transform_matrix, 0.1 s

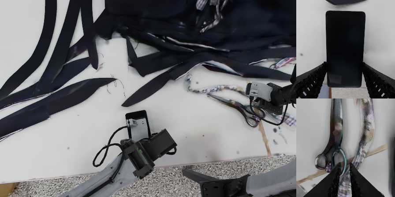R 301 -436 41, 7 16 -99, 91 -42 0, 22. L 199 27 48, 32 2 -95, 10 -99 1, 82. Camera 146 9 750, 29 -3 -96, -9 -100 1
right matrix: 0.412 0.909 0.068 0.301 0.895 -0.418 0.157 -0.436 0.171 -0.004 -0.985 0.041; gripper: 0.022
left matrix: 0.942 0.101 0.319 0.199 0.099 -0.995 0.020 0.027 0.319 0.013 -0.948 0.048; gripper: 0.082

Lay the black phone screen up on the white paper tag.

right matrix: 0.409 0.911 0.063 0.300 0.899 -0.413 0.147 -0.437 0.160 -0.004 -0.987 0.039
left matrix: 0.934 0.135 0.331 0.202 0.128 -0.991 0.042 0.006 0.334 0.003 -0.943 0.038; gripper: 0.041
